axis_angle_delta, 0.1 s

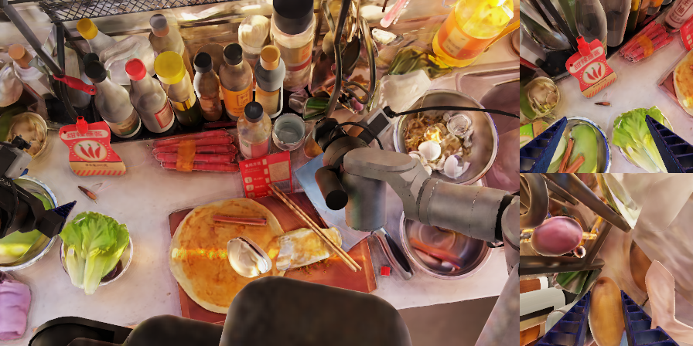R 478 -54 46, 60 15 -79, -47 -73 -50, 40. L 242 417 199, 52 -22 -83, -38 -93 1, 103. Camera 137 27 1096, 21 4 -98, 18 -98 0

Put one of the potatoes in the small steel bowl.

right position: -1.4 -0.8 3.1; rotation: 0.39 -0.91 0.11 0.5; gripper: 0.0
